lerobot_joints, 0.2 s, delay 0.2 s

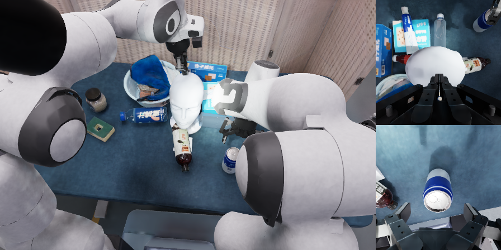R joints -20 -6 22 -147 11 125 -31, 370 -216 153, -27 11 -96, -35 -94 -1, 85. L joints -10 9 -13 -105 -8 117 26, 558 -16 324, 0 -17 -98, -100 0 0, 1. Camera -100 -71 996, 54 4 -84, 7 -100 0
{"right_j1.pos": -19.6, "right_j2.pos": -6.1, "right_j3.pos": 21.9, "right_j4.pos": -147.1, "right_j5.pos": 10.7, "right_j6.pos": 125.4, "right_j7.pos": -30.7, "right_grip.pos": 100, "left_j1.pos": -10.3, "left_j2.pos": 8.7, "left_j3.pos": -12.6, "left_j4.pos": -105.3, "left_j5.pos": -8.3, "left_j6.pos": 117.4, "left_j7.pos": 25.7, "left_grip.pos": 1}

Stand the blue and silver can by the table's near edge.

{"right_j1.pos": -19.4, "right_j2.pos": -4.7, "right_j3.pos": 22.0, "right_j4.pos": -148.2, "right_j5.pos": 10.6, "right_j6.pos": 127.7, "right_j7.pos": -30.7, "right_grip.pos": 100, "left_j1.pos": -10.3, "left_j2.pos": 8.7, "left_j3.pos": -12.6, "left_j4.pos": -105.3, "left_j5.pos": -8.3, "left_j6.pos": 117.3, "left_j7.pos": 25.6, "left_grip.pos": 0}
